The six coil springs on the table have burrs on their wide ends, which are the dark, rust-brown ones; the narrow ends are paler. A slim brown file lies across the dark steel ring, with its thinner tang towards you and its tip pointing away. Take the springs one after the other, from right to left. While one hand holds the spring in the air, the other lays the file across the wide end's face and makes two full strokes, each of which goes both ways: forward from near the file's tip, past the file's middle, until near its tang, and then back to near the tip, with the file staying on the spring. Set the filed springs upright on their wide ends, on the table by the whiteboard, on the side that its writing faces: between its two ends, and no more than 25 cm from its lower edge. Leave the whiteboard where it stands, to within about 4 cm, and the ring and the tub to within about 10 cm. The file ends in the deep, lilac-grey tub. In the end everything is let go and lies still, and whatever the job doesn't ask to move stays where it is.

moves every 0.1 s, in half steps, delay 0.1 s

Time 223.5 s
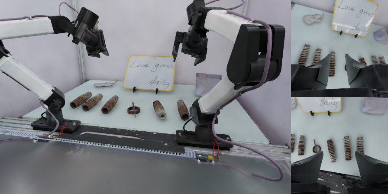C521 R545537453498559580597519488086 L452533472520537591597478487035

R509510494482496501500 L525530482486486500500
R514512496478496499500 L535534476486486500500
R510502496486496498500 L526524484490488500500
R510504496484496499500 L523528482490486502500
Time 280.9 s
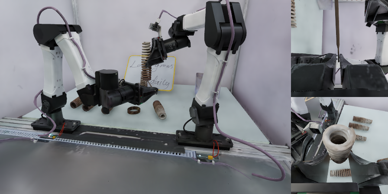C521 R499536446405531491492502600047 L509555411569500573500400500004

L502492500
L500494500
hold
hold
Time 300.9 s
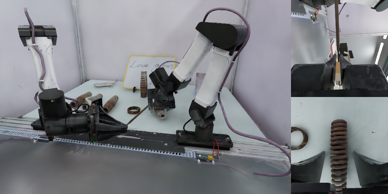C521 R518597456491559580599499512075 L487564355597503522505400492004

hold
hold
hold
R502500498500502500460
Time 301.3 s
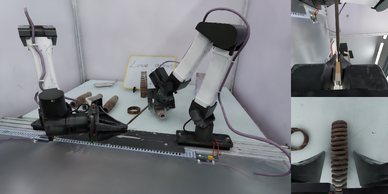C521 R517597456490558581599500512075 L487564355597503522505400492004

R502502498500502498460
R502502498500502498460
R502502500500500498460
R502502500498500500460
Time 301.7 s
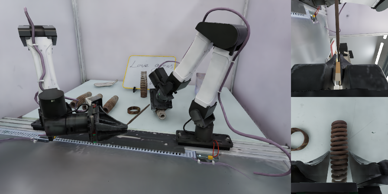C521 R517597456491558581599499511048 L487564355597503522505400492004

R502502500498500500460
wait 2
R500492498
R500482498
R500456498
R498432500
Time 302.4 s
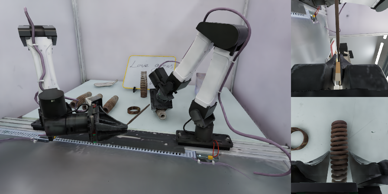C521 R519597455492559580599498511048 L487564355597503522505400492004

R491402506499502504490
R480378515500504512490
R475372520503506518490
R476378516494514525490
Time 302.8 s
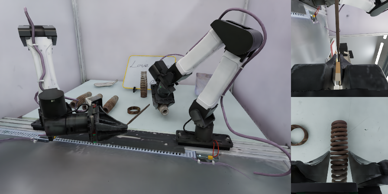C521 R519586454493563577599497511048 L487564355597503522505400492004

R483390509484522529490
R485404504475528534490
R482412501473530537490
R481428497471530537490
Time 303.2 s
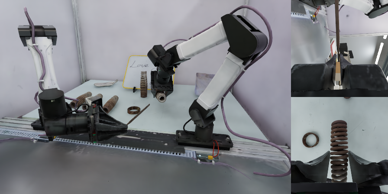C521 R517574454495571570600509499048 L487564355597503522505400492004

R481438493469530537490
R479440493469532537490
R475438496470532539490
R471436498472532541490
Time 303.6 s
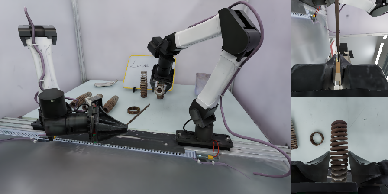C521 R517570452496582557596518481048 L487564355597503522505400492004

R469436497472532541490
R469436495472532541490
R468436493470532539490
R468436493470532539490
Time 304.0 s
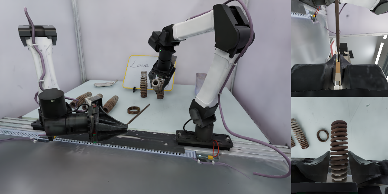C521 R514565451492590544589526462048 L487564355597503522505400492004

R468438493470532539490
R468438491468532540490
R468438489468532540490
R466434487468532540490
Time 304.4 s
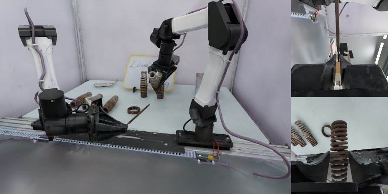C521 R512561450487595530577529443048 L487564355597503522505400492004

R465434485468532540490
R465432483466532540490 L513500518500494500497
R465432483466532540490 L528500536500488500497
R467434485467528538490 L540500561500480500497
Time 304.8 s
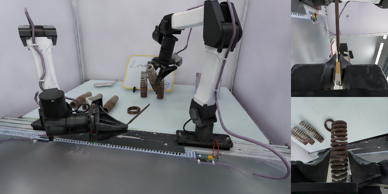C521 R510556449480596518563527427048 L489564357597503524505400492004

R467436485471524537490 L546500574500476500497
R469438485473522535490 L547500578500476500497
R469438485473522535490 L543500578500476500497
R469436485473522535490 L539500581502476500497
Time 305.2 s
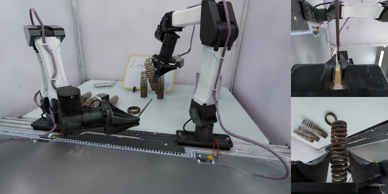C521 R508553448473596508551522417048 L497564370592503538506400493004

R467434485473522535490 L537502581502476500497
R467434485473520535490 L533502582500476500497
R467432485473520535490 L530502584500476500497
R469432485473520537490 L528504585500476500497
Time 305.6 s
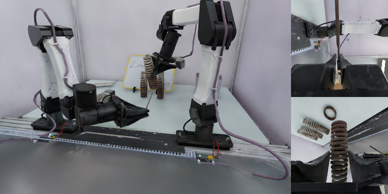C521 R506550448466594501540515410048 L503563383586503551507400494004

R469430485473522537490 L524504585500476500497
R469428483471522537490 L520504588500476500497
R467426483471522537490 L518504586500476500497
R467428485473518537490 L514504589500476500497
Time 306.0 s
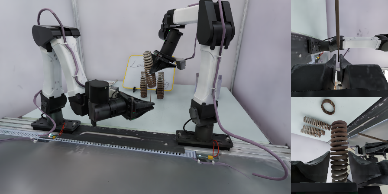C521 R505546447459591495529508405048 L507564398578503562508400495004

R469432485475516534490 L512502589500476500497
R471432484477514534490 L510502588500476500497
R473438482480510529490 L504502590500474500497
R473442468480504529490 L501502595502472500497
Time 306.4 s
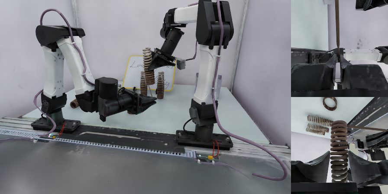C521 R504544451454589497519506402048 L509564410571503570509400496004

R474446464480500527490 L498502587502474500497
R473448472488498526490 L496502563502480500497
R476450479492498524490 L496506539500488502497
R477450481494498523490 L495508533500488502497
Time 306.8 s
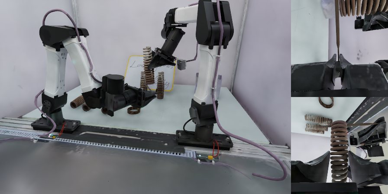C521 R504543448452587492519501402048 L509563422562503578508400497004

R477454483495500521490 L495508531500490502497
R480462487497500519490 L494508529500490502497
R484474490496500515490 L494508527500490502497
R489480492498498511490 L494508523500492502497
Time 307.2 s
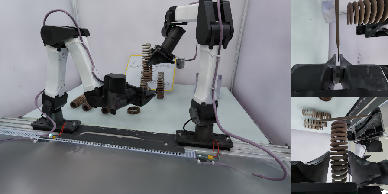C521 R502539447446584490518499402048 L509563426559503580508400498004

R493484495501498508490 L494508523500492502497
R497492496 L494508523500492502497
L493508521500492502497
L494508515500494502497
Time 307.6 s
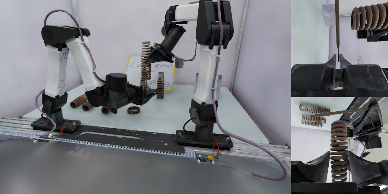C521 R501537446444582489518499402048 L509563429557503582508400498004

L495508509
L495508505
L495508505
R502506500 L495508505
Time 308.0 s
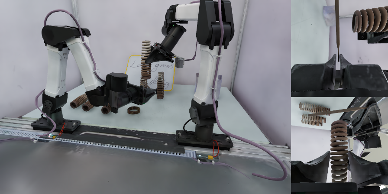C521 R501536446443582489518500402048 L509563430557503582508400498004

R502506500 L497508505
R500506500 L497508505
R500506500 L498506502
R500506500 L498506502
R502506500 L498506500
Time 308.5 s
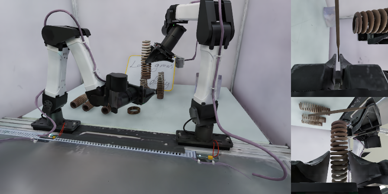C521 R501536446443582489518500402048 L508563430556503583508400498004

R500506500 L500506500
R500504502 L500506500
hold
hold
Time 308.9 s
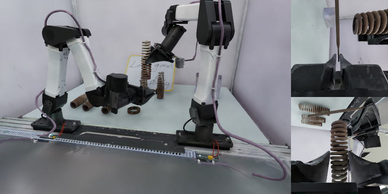C521 R501537446443582489519500402048 L508564431555503583509400498004

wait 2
L502488471500510498497
L501474443499520494497
L501474445499520494497
L502460433496524488497
L502450437494524487497
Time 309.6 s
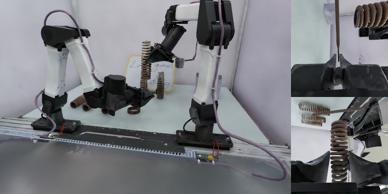C521 R501537446443582489519500402048 L507564425560503580509400497004

L500446437494526485497
L501450439494526487497
L500460447496522488497
L503466453496520490497
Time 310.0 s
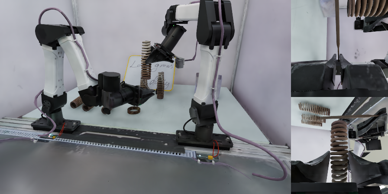C521 R501537446443582489519500402048 L507560418566502575505400498004

L502472463497516492497
L500460462496518488497
L497452458494520487497
L498454460494518487497
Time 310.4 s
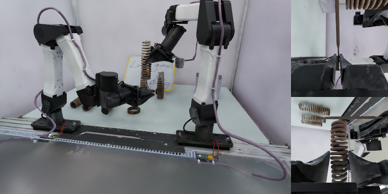C521 R501537446443582489519500402048 L507559415569502572504400499004

L499460468494514489497
L502472477497512492497
L503476481497510492497
L503476481497510492497
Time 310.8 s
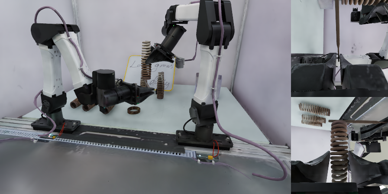C521 R501537446444582489519500402048 L506556413571501570502400500004

L503476481497510492497
L501478484497508494497
L500482488499506494497
L501490494
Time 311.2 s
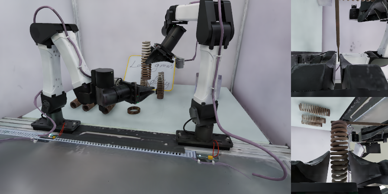C521 R501537446444582489519500402048 L507554411573500568500400501004

L502492498
L502492498
L502494498
L502494498
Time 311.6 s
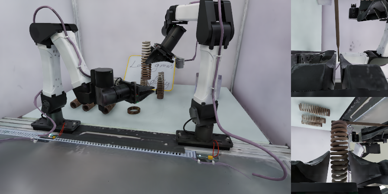C521 R501537446444582489519500402048 L507554411574500568500400501004

L502494500
hold
hold
hold
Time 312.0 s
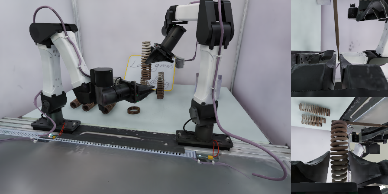C521 R501537446444582489519500402048 L507554411574499567499400500004

hold
hold
L502502526500494500496
L504504550500486502496
L502504579500478502496
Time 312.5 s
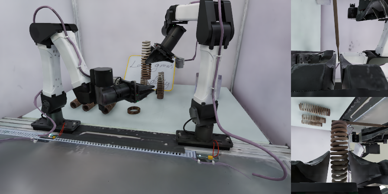C521 R501537446444582489519500402048 L507553412574499567499400500005

L500506601500472502496
R501502496 L495506608498468502496
R503502495 L489506609498466500496
R503504495 L483506608498466500496
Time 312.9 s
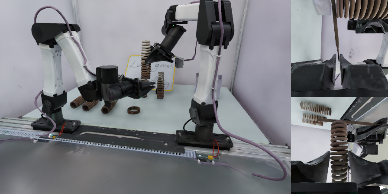C521 R500537447443581491519502402048 L508553425566499575499400500005

R503504495 L482504602498466500496
R505504495 L482502580498472498496
R505506495 L485502557498478498496
R505506495 L493500505497492496496
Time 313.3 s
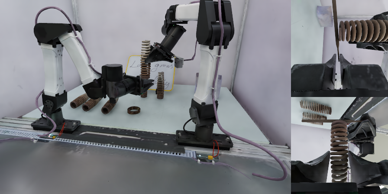C521 R500536447442581491519502402048 L507554436558500581501400499005

R505506495 L499498468497504494496
R505506495 L499498466495504495496
R504506499 L498498448495508495496
R499504508 L498498438495512495496
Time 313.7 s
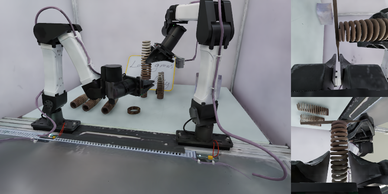C521 R501537444444582487519497402048 L507554431562500578502400498005

R498502511 L498496423495516495496
R498502511 L497496417495518495496
R495500509 L493496418495516495496
R495500507 L492496438495512495496
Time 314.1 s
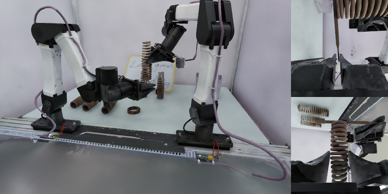C521 R501537445445582489519499402048 L508554416572500569501400498005

R496500503 L492496465495504495496
L494498489495498497496
L496500527495488497496
L497500555495480497496
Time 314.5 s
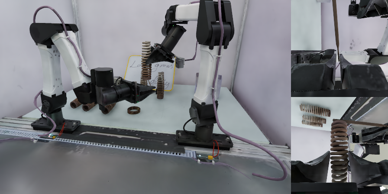C521 R501537446444582490519500402048 L507554411576500565500400499005

L495500586496472499496
R499498496 L495500608496464499496
R500498490494500501490 L492500617498462498496
R500498490494500501490 L485500612498464498496
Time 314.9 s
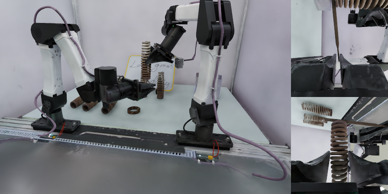C521 R500537447443582492519503402048 L508554422569500573500400499005

R502498489494500499490 L483500610498464498496
R503500491494500499490 L482500602498466498496
R505500491495500497490 L482498580497472496496
R505502493 L483498557497478496496
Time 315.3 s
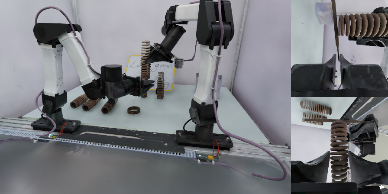C521 R500537447442581490519502402048 L507555435559500581502400499005

R505502495 L491496507497492494496
R504502499 L497494470495502493496
R503502504 L497494466495502493496
R501502508 L498494448495508493496
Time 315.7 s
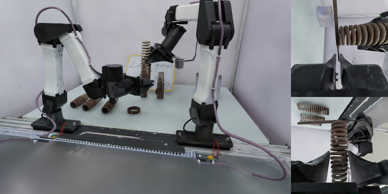C521 R501537444444581486519496402048 L507555433561500579503400498005

R498500514508502501490 L499494439495510493496
R498498514508500501490 L498494436495512493496
R496498515508500501490 L498494448495510493496
R496498513507500503490 L496494460495506493496
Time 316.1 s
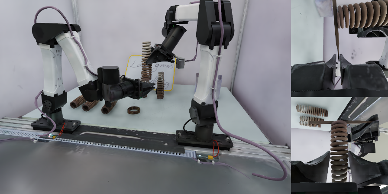C521 R501537444445582487519497402048 L508555421569500573502400498005

R496496511507500503490 L493494469495502495496
R495496509 L493496471495502495496
R497496505 L494496475495502495496
R498496500 L494496485495500497496
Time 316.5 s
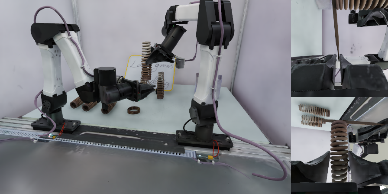C521 R501537446444582489519500402048 L508554415573500568501400499005

L494498489495498497496
R500496498 L494498489495498497496
R500496498 L494498489
L494498489495498497496
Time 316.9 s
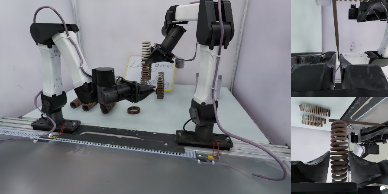C521 R501537446444582489519500402048 L507554412575500566501400499005

R500496498 L495498495495496497496
R500498498 L496498501496494499496
L495498505496494499496
R498498498 L497498507496494499496
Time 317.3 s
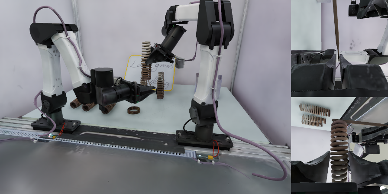C521 R501537446444582489519500402048 L507554411576500565500400499004

R498498498 L497498507496494499496
R498498498 L495498507496492499496
L497498507498494498496
L497498507498494498497
L499500506
L501500504
